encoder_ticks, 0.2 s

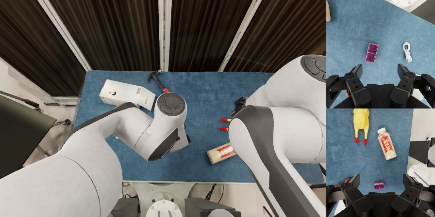R joints 1 -41 -1 -153 1 113 46, 335 -246 308, 1 2 -100, -100 1 -1, 85. L joints -25 -5 -13 -148 -2 144 76, 348 -24 149, 1 0 -100, -38 93 -1, 70. Camera 164 3 856, 40 -1 -92, 0 -100 1
2059,1586,2038,307,2054,3335,2568,85,1761,1992,1899,365,2029,3682,2909,70

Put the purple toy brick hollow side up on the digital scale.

2059,1586,2038,307,2054,3335,2568,85,1752,2074,1890,395,2062,3726,2948,70
